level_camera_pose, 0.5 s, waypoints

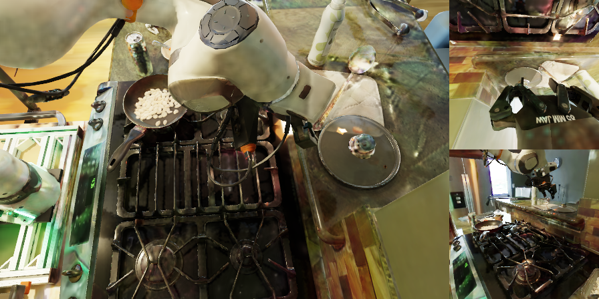R 178 514 324, 51 85 13, -12 -8 99, 67. Camera 798, 0 89 46, 100 0 0
R544629331551585513488492599067

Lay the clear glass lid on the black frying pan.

R571632328561579504493500600067
